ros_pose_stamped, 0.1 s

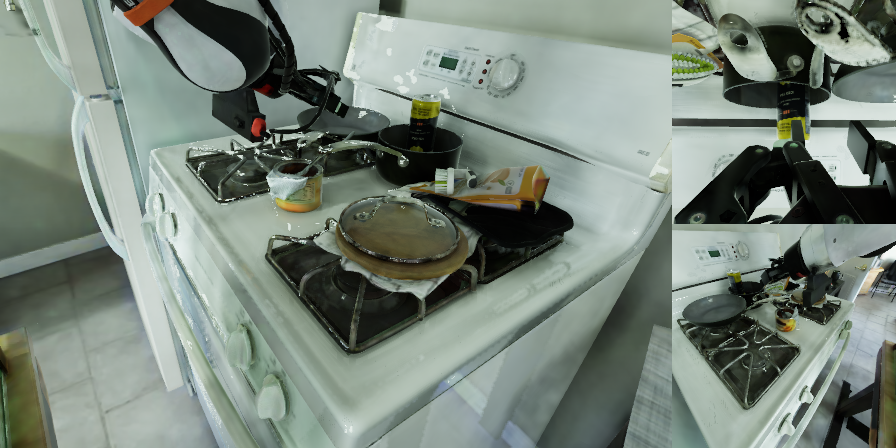R 638 165 163, 86 -3 -51, 4 100 1, 39. Camera 230 -361 348, 53 66 -53, 79 -61 4
pose: {position: {x: 0.6383, y: 0.1652, z: 0.1627}, orientation: {x: 0.019, y: 0.869, z: -0.006, w: 0.494}}
gripper: {position: 0.0387}

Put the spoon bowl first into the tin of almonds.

pose: {position: {x: 0.6302, y: 0.1644, z: 0.1843}, orientation: {x: 0.034, y: 0.901, z: -0.004, w: 0.433}}
gripper: {position: 0.0622}
